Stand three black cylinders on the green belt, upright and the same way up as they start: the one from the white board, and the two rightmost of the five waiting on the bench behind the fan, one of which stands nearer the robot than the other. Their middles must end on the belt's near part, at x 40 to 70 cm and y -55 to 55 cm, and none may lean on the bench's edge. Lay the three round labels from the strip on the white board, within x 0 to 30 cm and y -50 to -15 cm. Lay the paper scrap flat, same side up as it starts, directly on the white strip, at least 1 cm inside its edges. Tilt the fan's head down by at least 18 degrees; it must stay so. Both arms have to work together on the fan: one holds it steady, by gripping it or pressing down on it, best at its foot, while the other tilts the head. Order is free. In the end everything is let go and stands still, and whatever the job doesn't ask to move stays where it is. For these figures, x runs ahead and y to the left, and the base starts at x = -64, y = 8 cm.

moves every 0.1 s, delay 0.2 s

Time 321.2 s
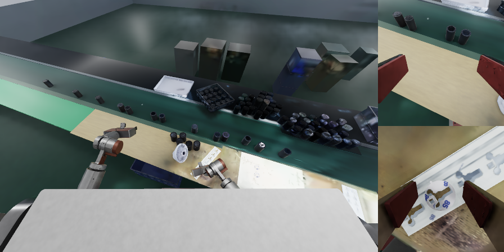C554 R522749326491594533596500527055e579654239 L396680376499568574600498504084e391655243 E500554

R500502501
Re506502506
R499502500e507502506
R501502501
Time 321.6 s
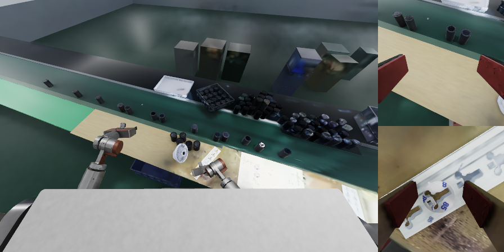C554 R522750326491594533596500527055e579654240 L396680376499568574600498504084e391655243 E500554

hold
R500502501
R500502500
R500500500
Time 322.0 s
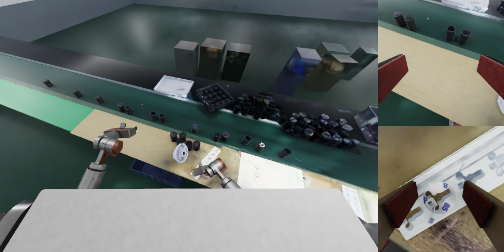C554 R522750326491594533596500527055e581654242 L396680376499568574600498504084e391655243 E500554

hold
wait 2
R500500500500500500480
R500500500500500500480
R500500500500500500491
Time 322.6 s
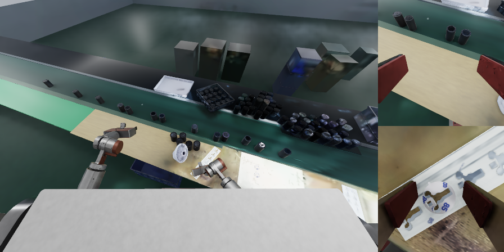C554 R522750326491594533596500527049e581654242 L396680376499568574600498504084e391655243 E500554

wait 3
R500501500500500500506
hold
R500494499
R501488497
R502473490
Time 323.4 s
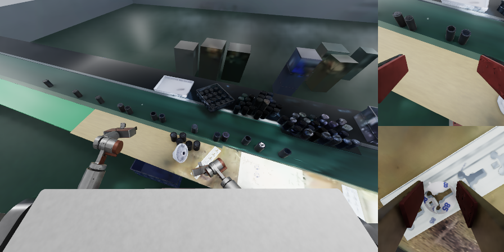C554 R522750326491594533596500527038e581654241 L396680376499568574600498504084e391655243 E500554

R504460485
R505456483
R505457483
R502476490e507501492
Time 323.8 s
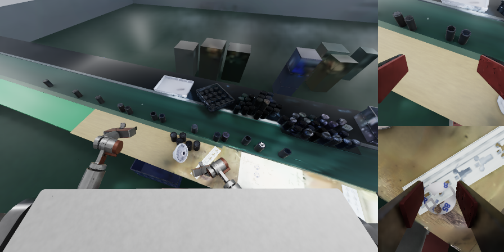C554 R523736322490594533596500527038e583655235 L396680376499568574600498504084e391655243 E500554

R501494497e506501501
hold
hold
hold
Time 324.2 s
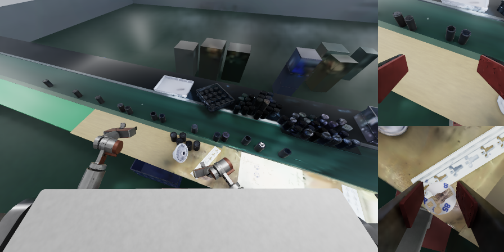C554 R524728319491594533596500527038e585655232 L396680376499568574600498504084e391655243 E500554

hold
R504502501500502500500e500500500
R516505504499509501500e501500498
R533509507497518501500e503500497
R550514508496526501500e504500496
R565518508496532501500e506500493
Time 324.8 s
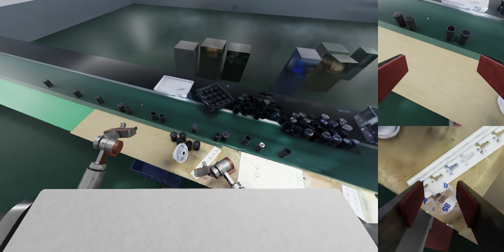C554 R529729320493594533598502517038e586655231 L396680376499568574600498504084e391655243 E500554

R577520504496537501500e507500492
R587521498497541501500e508500491
R594521491497544500500e509499491
R597520484497545498500e510499492
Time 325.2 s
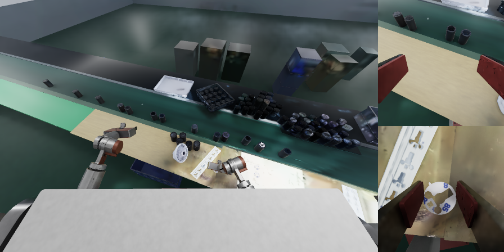C554 R557736323506596528594504467038e588655229 L396680376499568574600498504084e391655243 E500554

R597518478499544497500e510499493
R593515471500542496500e511499491
R586512467500539496500e510499492
R574509468500534496500e509499494
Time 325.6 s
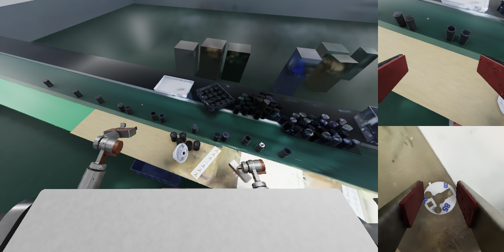C554 R598744316523596515553501415038e592654225 L396680376499568574600498504084e391655243 E500554

R561506470500527496500e508499495
R545503476501520496500e506499495
R526501485501512498500e504500496
R510501494500504499500e501500499
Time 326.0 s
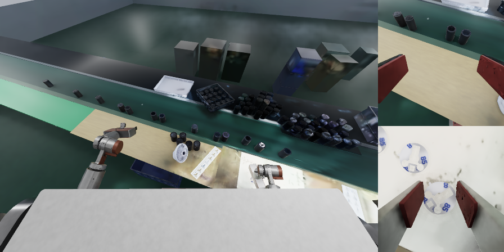C554 R627747304533594503509500400038e596654223 L396680376499568574600498504084e391655243 E500554

R502501499
hold
hold
hold
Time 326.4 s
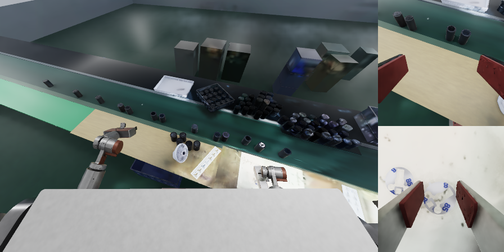C554 R632748301534594501502500400038e597654222 L396680376499568574600498504084e391655243 E500554

R500505500
R500509500
R500506500500500500518
R500502500500500500518
R500500500500500500507
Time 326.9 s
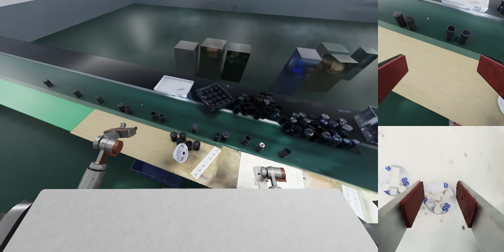C554 R632750301534594501502500400043e597654223 L396680376499568574600498504084e391655243 E500554

hold
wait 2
R500494500
R500487500
R500473500500500500484
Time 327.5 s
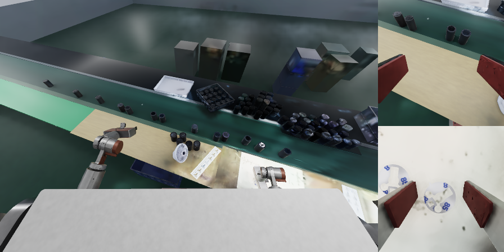C554 R632749301534594501502500400056e597654223 L396680376499568574600498504084e391655243 E500554

R500462499500500500484
R500476499500500500493
R499494500
hold
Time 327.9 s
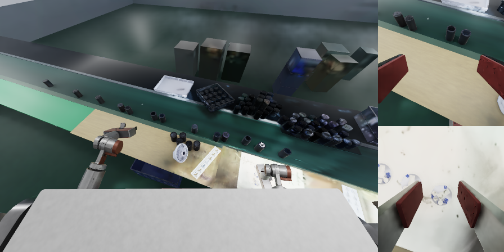C554 R633738301535594501502501400042e597653221 L396680376499568574600498504085e391655243 E500554

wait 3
R500501500500499501500e501500500
R498502503499497501500e502501502
R495503506498493501500e503501505
R492504509497489502500e504502506
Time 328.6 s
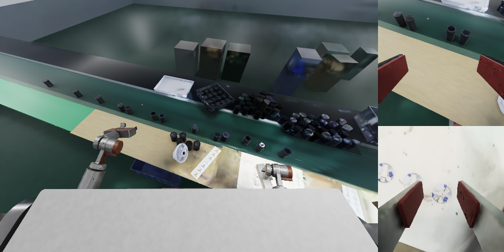C554 R632737302534594501503500400041e597653221 L396680376499568574600498504085e391655243 E500554

R490505512497486503500e506502507
R489505514496484504500e507502509
R488506515496481504500e509502511
R486507517496479505500e510502511
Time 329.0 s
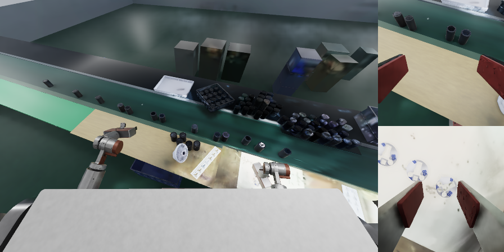C554 R628739305530595502520496402041e598654223 L396680376499568574600498504085e391655243 E500554

R485507517495477505500e510502513
R486506517495476504500e511502514
R486507517495474504500e511502514
R486507517495473505500e512501515
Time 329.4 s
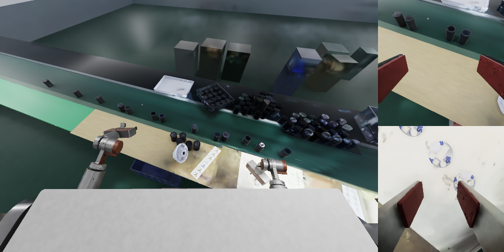C554 R622742312523597504552491415041e602655228 L396680376499568574600498504085e391655243 E500554

R487506516496473505500e512501515
R488506515496473504500e513500515
R489506514496473504500e513500516
R491505514497473504500e513500516
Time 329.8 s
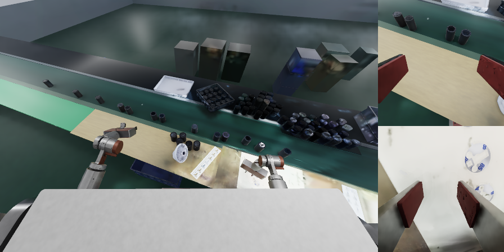C554 R616745318515599504582490443041e607655234 L396680376499568574600498504085e391655243 E500554

R492504512497474504500e512499515
R493504511497476503500e512499515
R495504510497477503500e511499515
R497503509498478503500e511498514
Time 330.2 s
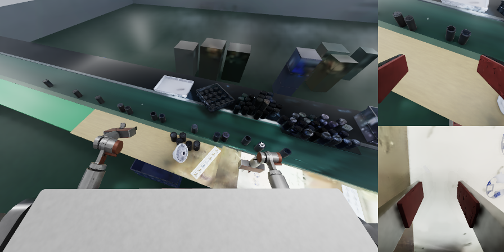C554 R611747323508600503598493481041e612655241 L396680376499568574600498504085e391655243 E500554

R498502509498480503500e510498512
R499502507498482502500e509498511
R499502506499484502500e508498509
R499502505499487502500e507498507
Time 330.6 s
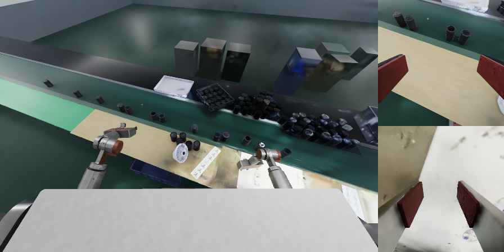C554 R610749327503600501599497513041e616654246 L396680376499568574600498504085e391655243 E500554

R500501504499490502500e506499507
R500501503500492501500e504499504
R500501502500496501500e502500502
Re501500501
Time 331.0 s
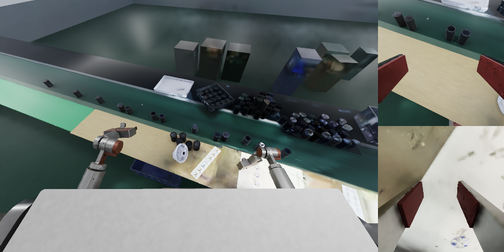C554 R609749328501600500595499531041e618653249 L396680376499568574600498504085e391655243 E500554

hold
hold
hold
hold
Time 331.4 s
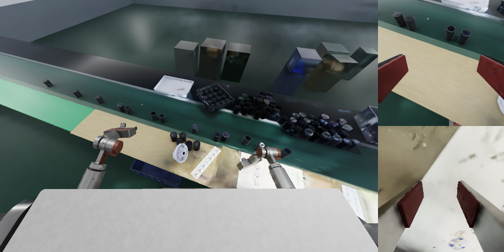C554 R609749328500600500594500533041e619653250 L396680376499568574600498504085e391655243 E500554

R500501500500500500487 L500500500500500500460
R500502500500501500487 L500500500500500500460
R499502501500501500494 L500500500500500500460
R500502501 L500500500500500500460
R500503500500502500500 L500500500500500500463
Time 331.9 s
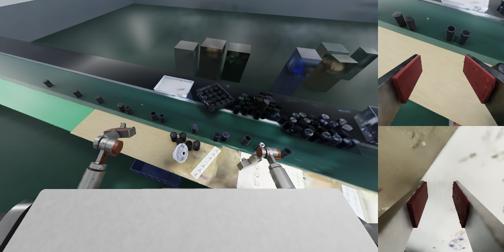C554 R610750328500600500594500533029e619653250 L396680376499568574600498504043e391655243 E500554

R500503500 L500500500500500500481
R499502500
R499502500500501500500
R500502500
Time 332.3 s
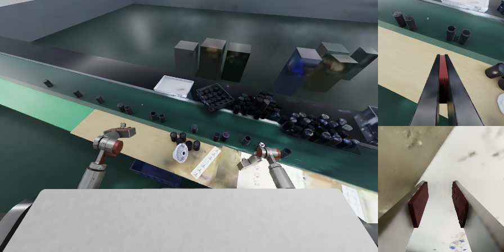C554 R610751328500600500595500531028e619653250 L396680376499568574600498504000e391655243 E500554

R500502501
hold
R500501500
R500502500
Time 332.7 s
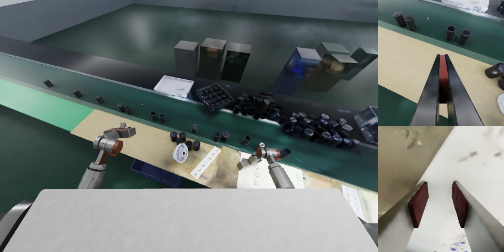C554 R610751328500600500595500530028e618653250 L396680376499568574600498504000e391655243 E500554

hold
R500500500
hold
hold
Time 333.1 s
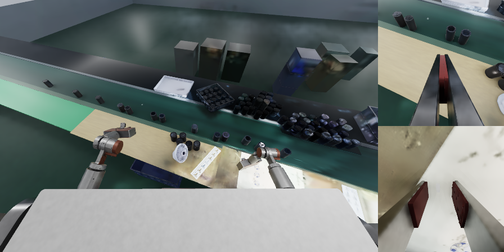C554 R610752329500600500595500530028e618653250 L396680376499568574600498504000e391655243 E500554

hold
R500500500500500500472
R500500500500500500472
R500501500500500500490
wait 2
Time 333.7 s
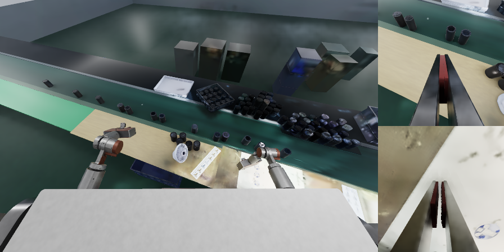C554 R610752329500600500595500530003e618653250 L396680376499568574600498504000e391655243 E500554

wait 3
R500493500
R500486500
R500468500
R500453500
R500471501
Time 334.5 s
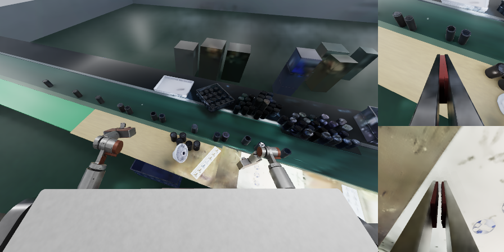C554 R609747329500600500595500531003e619653250 L396680376499568574600498504000e391655243 E500554

R500494500
hold
hold
R487505507501498501498e493501506
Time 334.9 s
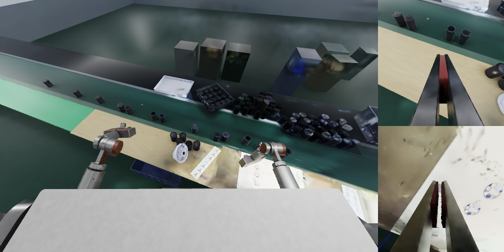C554 R609737329500600500595500530003e619653250 L396680376499568574600498504000e391655243 E500554

R453516523503492503498e475502520
R413525541505485505498e453501536
R385523551508480506498e439496546
R377515549509477505498e437490545
R393506539509479503498e445487538
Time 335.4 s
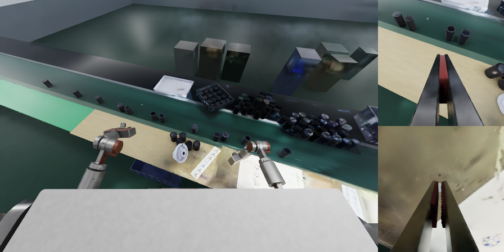C554 R585745340495600505590502544003e608653258 L396680376499568574600498504000e391655243 E500554

R431499525507486501498e464490524
R472498510503494500498e486496509
R495500501
hold
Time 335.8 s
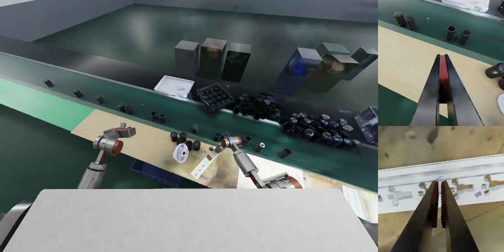C554 R548747353489598513576500565003e589649271 L396680376499568574600498504000e391655243 E500554

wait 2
R502505501
R504509500
R504509499
R502504500500500500526
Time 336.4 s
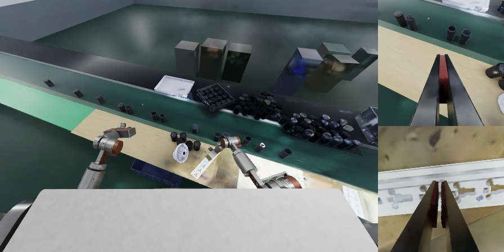C554 R548748353489598513575499566003e588649272 L396680376499568574600498504000e391655243 E500554

R501501501500500500526
R500500500500500500513
hold
hold
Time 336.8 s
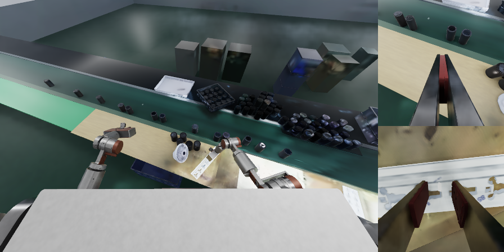C554 R549750353489599513575499566028e588649272 L396680376499568574600498504000e391655243 E500554

hold
R500495500
R500489500
R500478500500500500540
R500470500500500500540
R501482500500500500538
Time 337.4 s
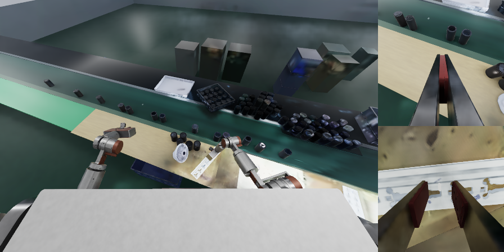C554 R549746354489598514575499566037e589649271 L396680376499568574600498504000e391655243 E500554

R501496499500500500517
R500500499500500500506
hold
hold
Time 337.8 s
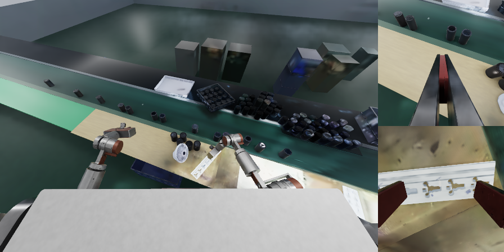C554 R549740354489598514575499566083e590650270 L396680376499568574600498504000e391655243 E500554

hold
R495498504501498502500e500499502
R480492514503492507500e498497508
R463484524506485511500e496495513
R454475533510482513500e494493517
R455471535511483513500e494492517
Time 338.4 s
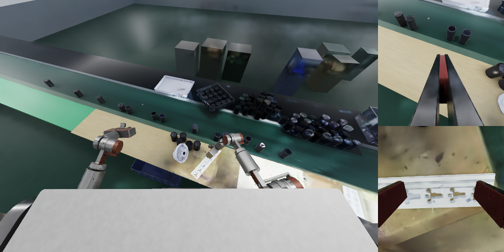C554 R544738357481597515569502573083e590649272 L396680376499568574600498504000e391655243 E500554

R463473531510486511500e495493515
R476481521508491508500e497495510
R491492508503497503500e499499503
R499499501
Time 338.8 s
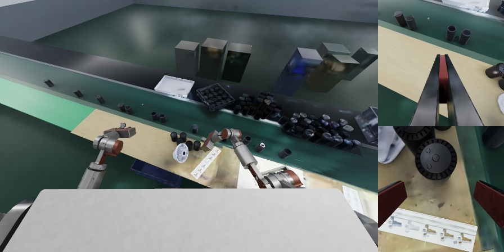C554 R527727370461589522550500587083e588646278 L396680376499568574600498504000e391655243 E500554

hold
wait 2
R495504500
R492509501
R490511501
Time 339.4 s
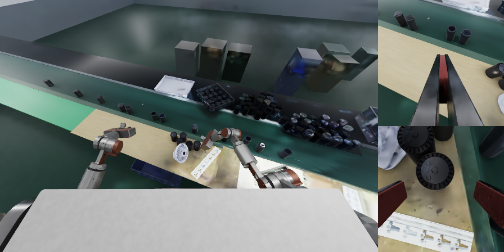C554 R526726371459588523548500587083e587645279 L396680376499568574600498504000e391655243 E500554

R490511500
R490510501
R494506501
R495507502
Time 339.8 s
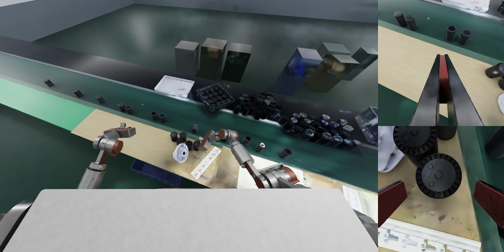C554 R522731371459589523549500587083e584644281 L396680376499568574600498504000e391655243 E500554

R495511503
R494512503
R494512503
R494511504
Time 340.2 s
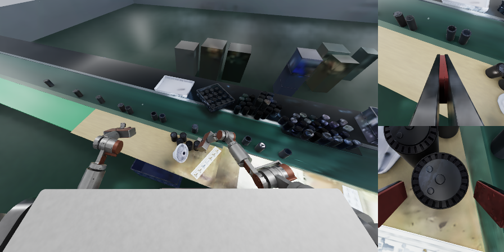C554 R520735372460589523549500587083e582642283 L396680376499568574600498504000e391655243 E500554

R495509503
R497504502500500500460
R499501501500500500460
R500500500500500500460
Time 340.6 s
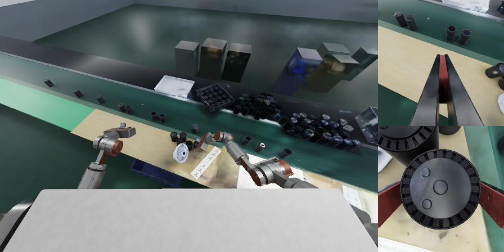C554 R518739373460589523548500588074e579640287 L396680376499568574600498504000e391655243 E500554

R500500500500500500460
R500500500500500500460
R500500500500500500460
R502496499
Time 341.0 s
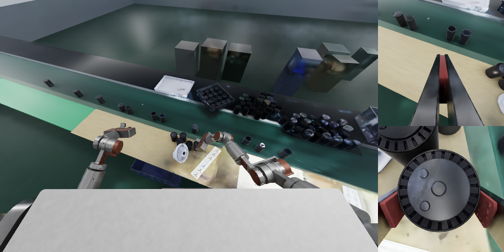C554 R518739373460589523548500588060e579639287 L396680376499568574600498504000e391655243 E500554

R503492499
R509479497
R513468495
R510481496
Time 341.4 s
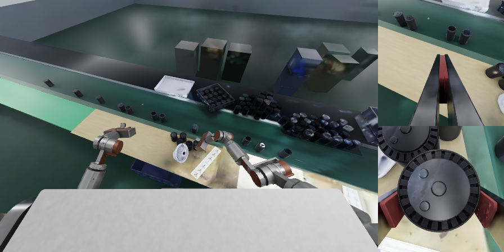C554 R517735373459588523548500587060e580641285 L396680376499568574600498504000e391655243 E500554

R504496498e508503498
hold
hold
hold
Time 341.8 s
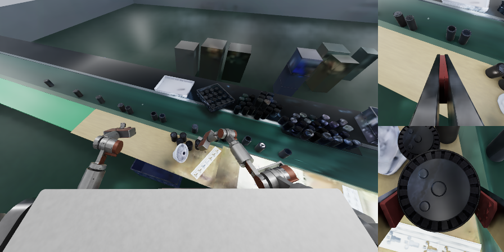C554 R520729371459589522548500588060e584644281 L396680376499568574600498504000e391655243 E500554

hold
R506495506500502500490e503500501
R525479521499508500490e510499506
R550458539499516500490e520497511
R574439551499523499490e528495515
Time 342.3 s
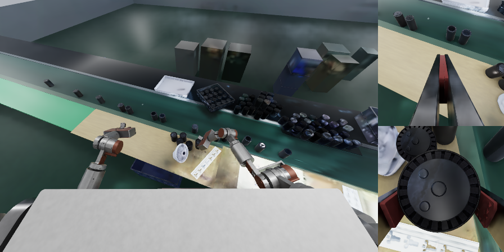C554 R523727373460589523551501586060e586643282 L396680376499568574600498504000e391655243 E500554

R593426552500528498490e533492518
R605418547501531498490e535490518
R607417536501532499490e534489517
R597423524502531500490e531489515
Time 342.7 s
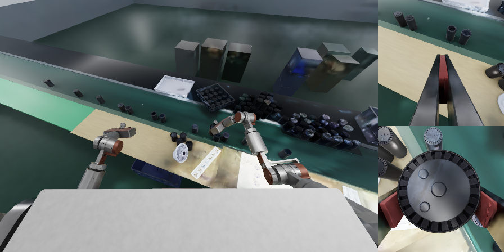C554 R555700394471589535578501562060e597641288 L396680376499568574600498504000e391655243 E500554

R577438513502525500490e525491511
R548463505502515500490e515494506
R519486501501506500490e506498502
R504498500
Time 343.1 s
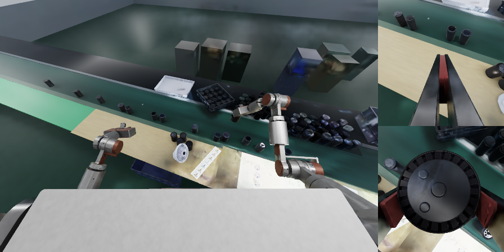C554 R591672403488589545597500526060e608637294 L396680376499568574600498504000e391655243 E500554

hold
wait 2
R506505501500502500490e502501499
R523521504499507501490e507502496
R546542506498514502490e515504492
